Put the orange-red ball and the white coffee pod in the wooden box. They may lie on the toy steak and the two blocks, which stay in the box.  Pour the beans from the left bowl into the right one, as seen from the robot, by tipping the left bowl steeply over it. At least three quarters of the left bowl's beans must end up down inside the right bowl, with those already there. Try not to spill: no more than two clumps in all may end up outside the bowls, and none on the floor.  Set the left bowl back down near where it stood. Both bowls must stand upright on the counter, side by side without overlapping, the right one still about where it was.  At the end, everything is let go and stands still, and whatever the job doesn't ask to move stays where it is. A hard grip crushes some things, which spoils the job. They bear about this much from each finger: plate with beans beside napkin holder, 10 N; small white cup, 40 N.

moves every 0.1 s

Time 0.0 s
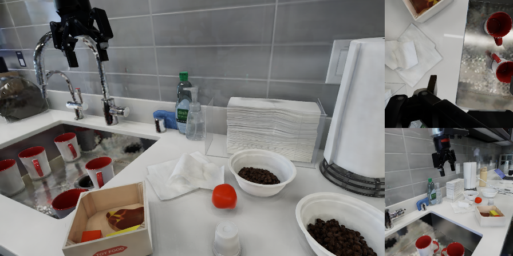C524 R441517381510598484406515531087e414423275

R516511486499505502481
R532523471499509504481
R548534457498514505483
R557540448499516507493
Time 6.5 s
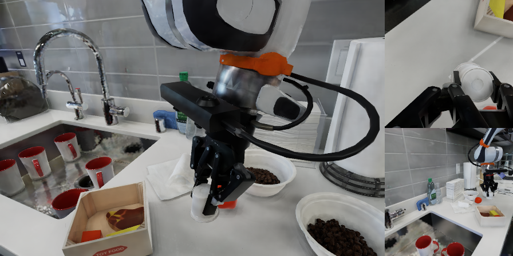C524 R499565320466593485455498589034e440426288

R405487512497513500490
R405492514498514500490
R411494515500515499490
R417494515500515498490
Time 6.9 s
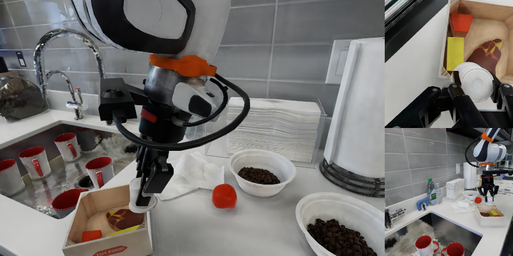C524 R472565326463592486466500594034e427423279

R431494512501513497490
R443494510501511497490
R464494506501508498490
R480494503501505498490
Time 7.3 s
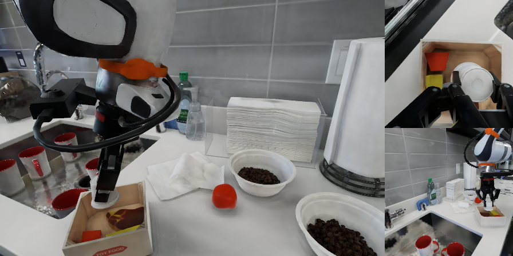C524 R456564328463592490474500596034e419423271

R491494502501504499490
R495495502500503499490
R496496503
R497496503
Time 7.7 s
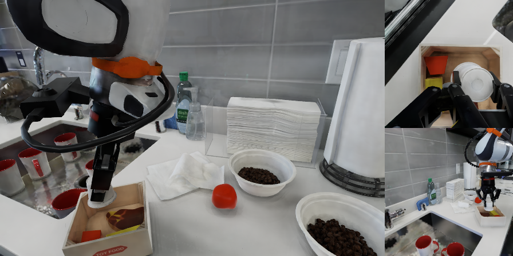C524 R455564328464593491475500597034e417423269

R497497502
R497497501
R498498500
hold
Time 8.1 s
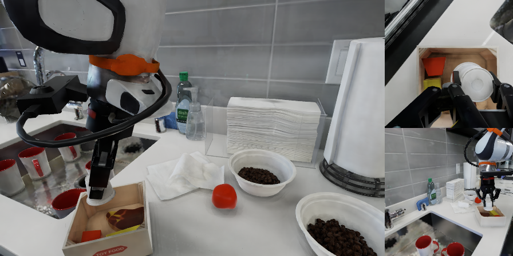C524 R455563329464593491476500597034e416423268

hold
hold
hold
hold
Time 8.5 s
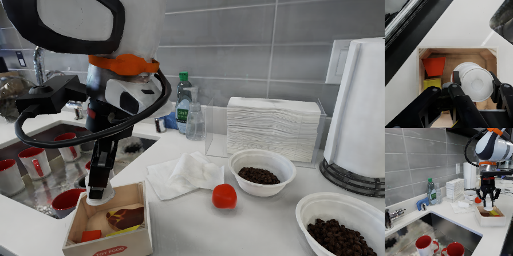C524 R455563329464593491477500597034e416423268

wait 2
R498511499
R496521499
R494532500
R494540501
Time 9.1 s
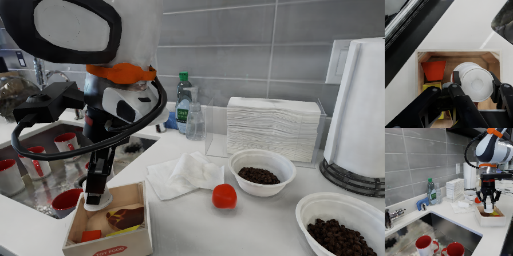C524 R453567328464593491477500597034e418423270

R496540501
R498537501
R500530502
R502524502
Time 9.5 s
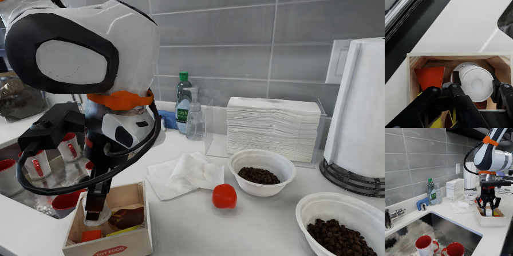C524 R451576328463593491478501597034e423423277

R502518502
R503514503
R504511503502498500514
R504508503502498500514
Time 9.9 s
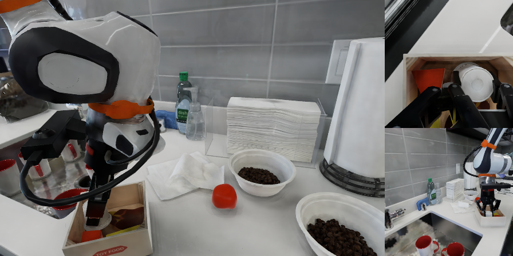C524 R450578328463592490478501597037e426423281

R505507503502498500514
R505506503501499500508
R505506503
R505506503
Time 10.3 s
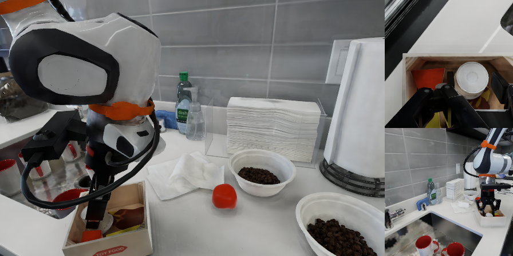C524 R450579328463592491477500597048e426423281

R505506503
R504504503
R503502502
hold
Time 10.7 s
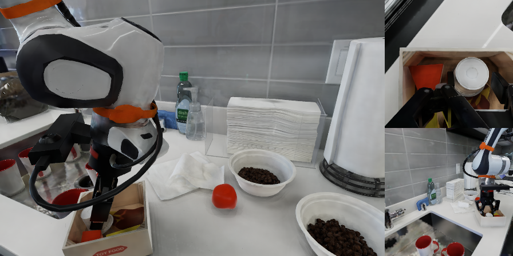C524 R451580329463592491476500597048e427423283

hold
hold
hold
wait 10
R498499499
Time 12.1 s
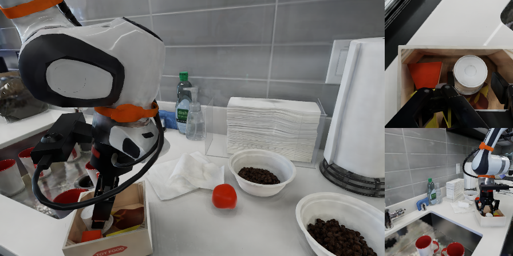C524 R452580329463592491476500597048e428423284

R498500498
R498500498
R498500498
hold
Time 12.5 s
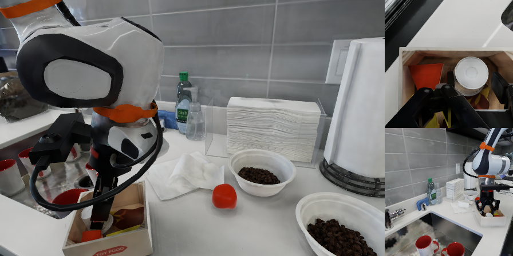C524 R451580329463592491476500597048e427423283

hold
R500485500
R501470500
R507448501500499499530
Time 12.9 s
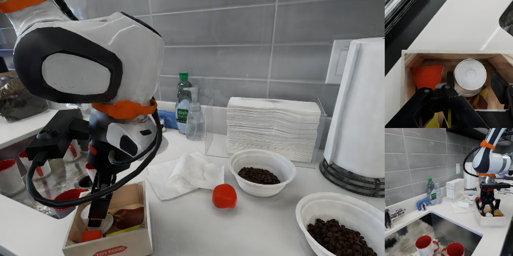C524 R451577329462592491476499597049e425423280

R516431503500498498530
R543445508501496495527
R567466511501494494518
R584492512500492494509
